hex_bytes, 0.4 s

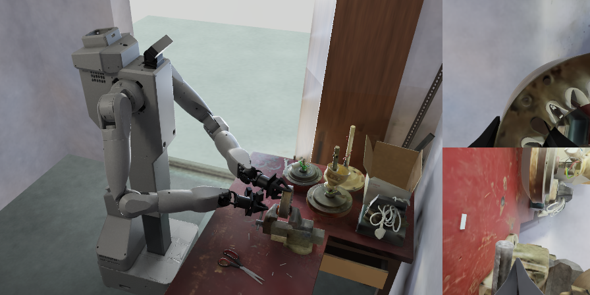R 215 1295 1378, 96 28 -3, 28 -96 1, 0. L 285 1097 1254, 79 1 -62, -1 100 0, 34. Base. Camera 1365, 0 56 83, 100 0 0

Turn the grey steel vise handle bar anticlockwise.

80C71683990B80D80EFFF8028007F68207FE7F7FFF800800800
